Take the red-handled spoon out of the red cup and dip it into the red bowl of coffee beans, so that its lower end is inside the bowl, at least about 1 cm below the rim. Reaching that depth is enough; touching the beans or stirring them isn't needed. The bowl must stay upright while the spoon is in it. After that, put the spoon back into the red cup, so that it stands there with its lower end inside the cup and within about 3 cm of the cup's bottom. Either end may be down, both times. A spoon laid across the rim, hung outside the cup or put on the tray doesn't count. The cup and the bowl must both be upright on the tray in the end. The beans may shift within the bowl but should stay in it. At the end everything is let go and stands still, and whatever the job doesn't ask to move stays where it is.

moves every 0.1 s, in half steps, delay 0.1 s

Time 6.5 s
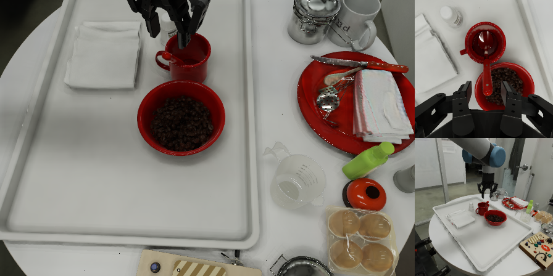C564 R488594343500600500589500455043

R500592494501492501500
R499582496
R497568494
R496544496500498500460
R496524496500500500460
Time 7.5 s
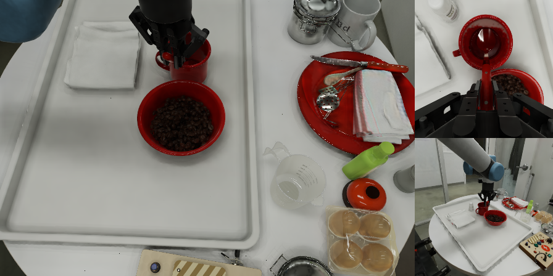C564 R489608342501600500591499459015

R497504497500500503485
R497504497
R497502497
R497502497
R497502497
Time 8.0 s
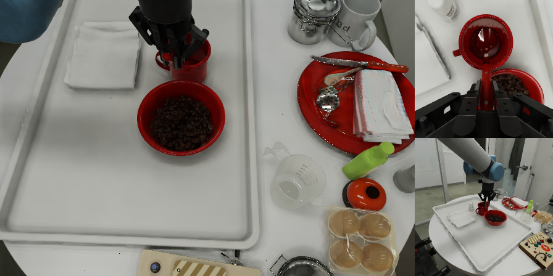C564 R489608342500600500591500459015

R497502497
R499502496
R500502497
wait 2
R500490497
R499476496
R495440488
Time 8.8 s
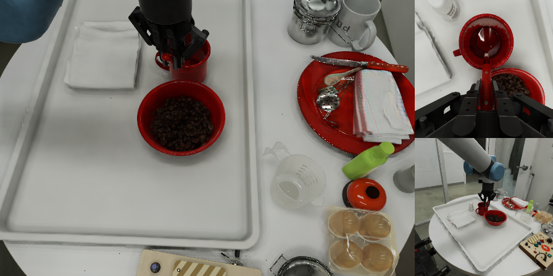C564 R488608342499600500591501459015

R492404480
R494364478
R495338480
R496344466
R495358450
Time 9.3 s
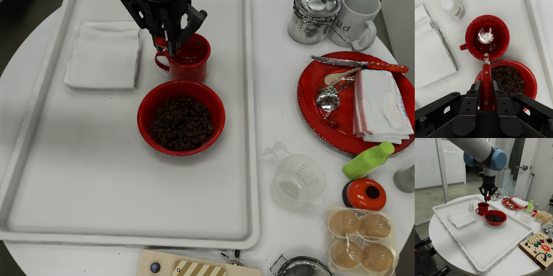C564 R487594340498600500591502459015

R490394409
R485426373
R480466342
R480498324
R477528326
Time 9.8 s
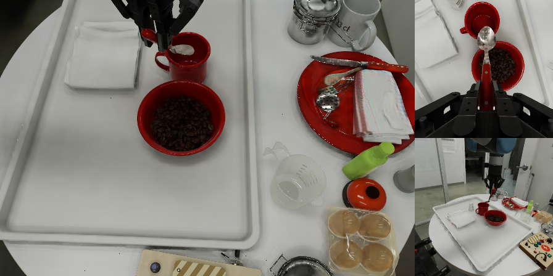C564 R485581326498600500591501459015

R478550333
R481554369
R486552402
R490538439
R495526464
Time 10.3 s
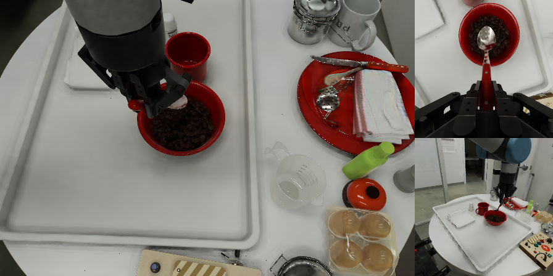C564 R483587304499600500591501459015

R497514481
R499508490
R497504494
R499502496
hold
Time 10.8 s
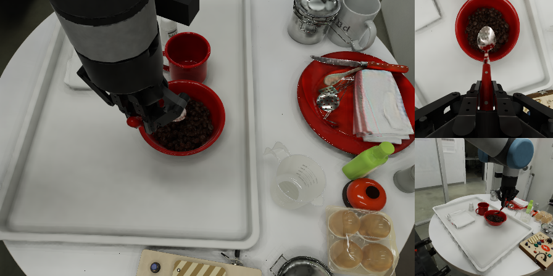C564 R482589301499600500591501459015

hold
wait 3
R501510501
R501522501
R501548501
R501570501
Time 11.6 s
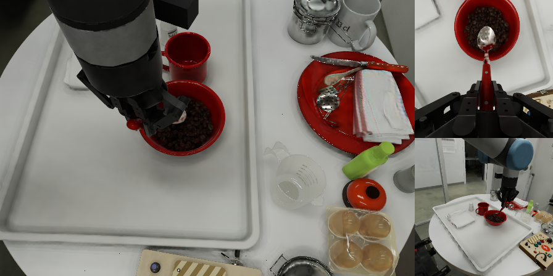C564 R482591300500600500591500459015

R501572501
R500566503
R500546503
R500530503
R500518503
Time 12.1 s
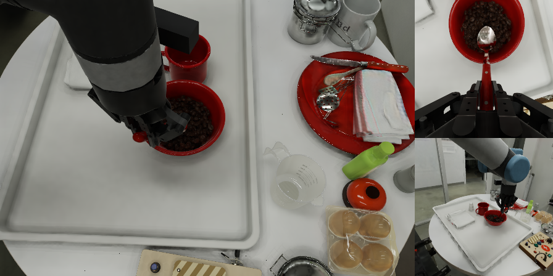C564 R482599300500600500591500459015

R500510503
R500506503
R500504503
hold
hold
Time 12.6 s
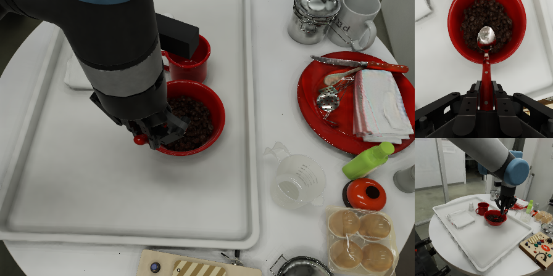C564 R482601300499600500591500459015

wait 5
R500486500
R500472500
R502436514
R506402530
R512386567
R517380601
